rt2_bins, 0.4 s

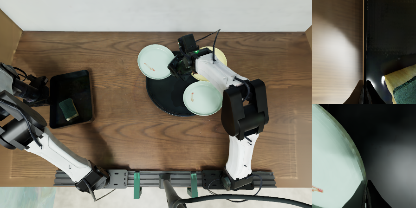R 469 -39 66, 25 36 -90, -55 -71 -44, 3. L 314 511 59, -3 -20 -98, 23 -95 19, 3. Camera 63 36 787, 32 0 -95, 1 -100 0

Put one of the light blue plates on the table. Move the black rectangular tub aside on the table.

0 102 168 130 124 133 137 255 99 165 126 128 129 150 255
